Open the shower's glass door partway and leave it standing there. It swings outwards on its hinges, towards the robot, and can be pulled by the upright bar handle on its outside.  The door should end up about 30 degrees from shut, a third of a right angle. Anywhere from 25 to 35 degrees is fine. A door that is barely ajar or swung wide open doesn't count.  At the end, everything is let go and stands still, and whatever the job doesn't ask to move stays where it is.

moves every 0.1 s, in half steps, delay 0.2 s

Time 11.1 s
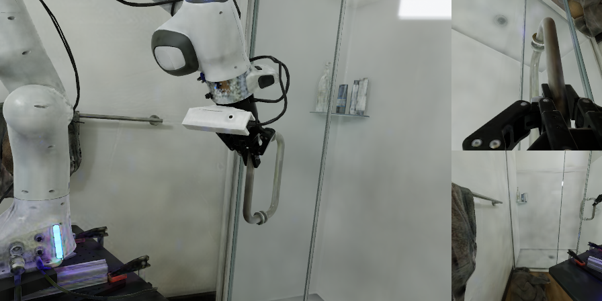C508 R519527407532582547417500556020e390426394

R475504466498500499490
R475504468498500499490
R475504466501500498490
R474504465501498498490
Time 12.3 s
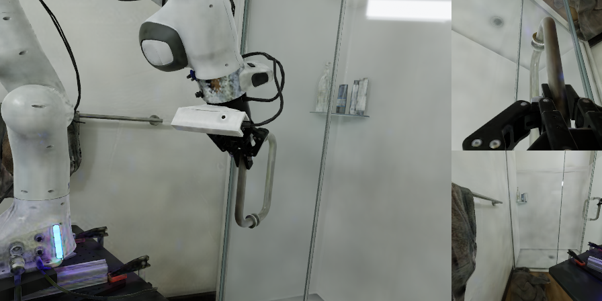C508 R514527401530582548415500553020e387427392

R492504488
R492504488498504499540
R492504488498504499540
R492504488498504499540
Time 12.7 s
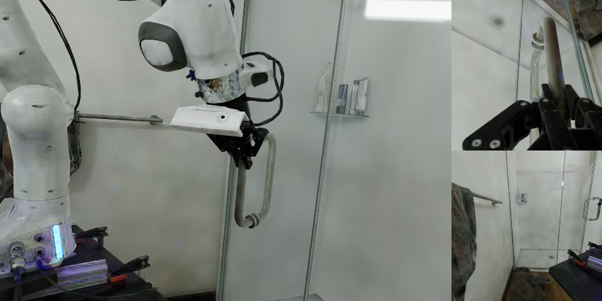C508 R514527401530582548415500553021e387427392

R493502501500502500540
R495502513500500500540
R497504518500500500538
R497504516500500500529
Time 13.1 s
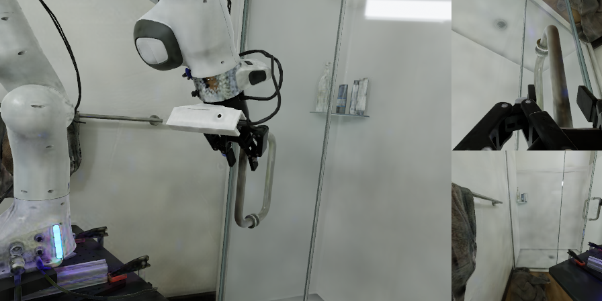C508 R513527397532582547416502554059e386427391

R500502515501500503519
R502500510499500502509
R505498504
hold
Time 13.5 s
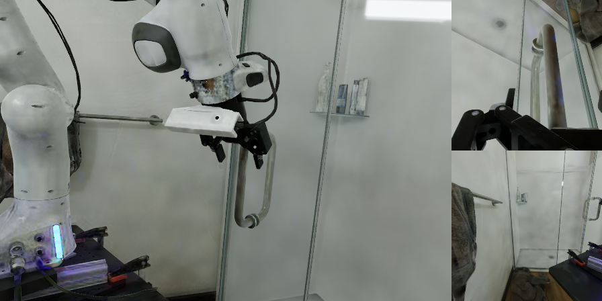C508 R513527399531582547416501554088e385427391

hold
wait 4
R491484479
R480468461
R457440432
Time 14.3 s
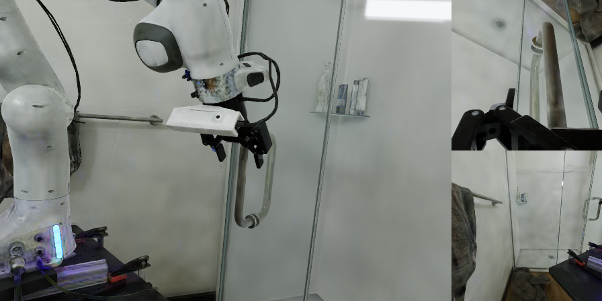C508 R513527399531583547416502554088e384428391

R438416411
R434412414
R437420423507500499500
R455448457506498500500
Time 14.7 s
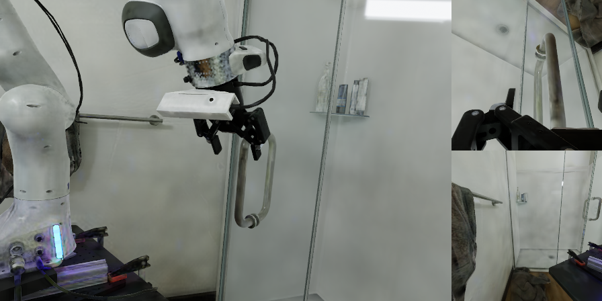C508 R508518388532584545416503554088e378429391

R470474483506498502500
R483492499505496504500
R490502504503496503500
R490504502503496503500
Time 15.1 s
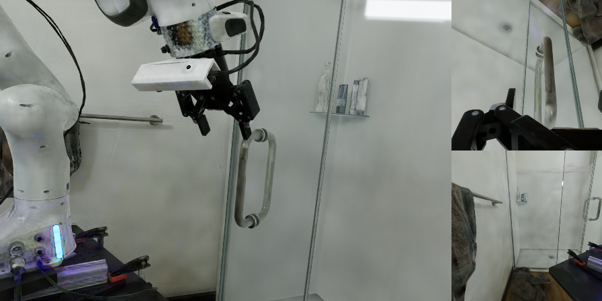C508 R504512382533582546417503555088e371431391

R490502502
R493502501
R496500498
hold
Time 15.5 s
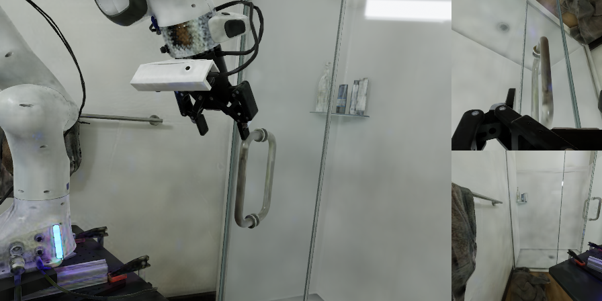C508 R503512383532582547416502554088e371431391

hold
hold
hold
hold
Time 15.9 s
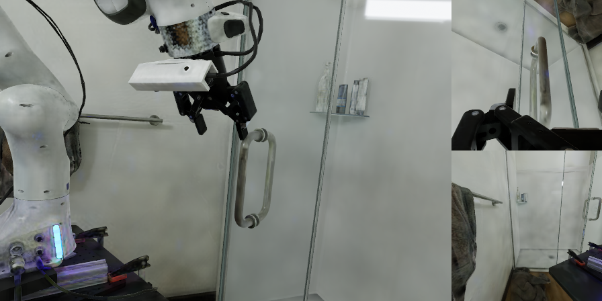C508 R502512382531582547416501554088e371431391

hold
hold
hold
hold
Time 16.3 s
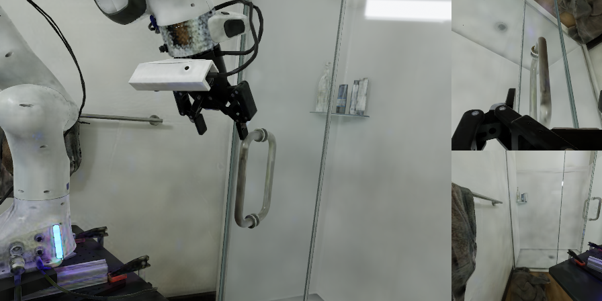C508 R502512382531582547416501554088e371431391

hold
hold
hold
hold
